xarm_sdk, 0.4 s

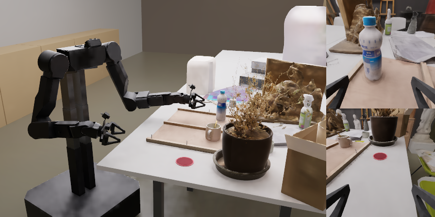R 533 -156 130, 85 49 -20, 50 -87 0, 100. L 620 523 135, 84 51 -17, 52 -86 0, 99. Base. Camera 1527 -1168 787, -55 76 -34, 81 59 0
right.set_servo_cartesian([532.9, -156.0, 129.7, 179.5, -78.2, 30.4])
right.set_gripper_position(847)
left.set_servo_cartesian([619.9, 523.3, 135.5, 179.6, -80.5, 31.6])
left.set_gripper_position(840)
base.move(0.0, 0.0, 0.0)

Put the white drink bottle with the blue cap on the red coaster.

right.set_servo_cartesian([533.0, -156.0, 129.8, 179.3, -78.2, 30.6])
right.set_gripper_position(844)
left.set_servo_cartesian([643.9, 551.4, 124.7, 178.2, -80.0, 36.0])
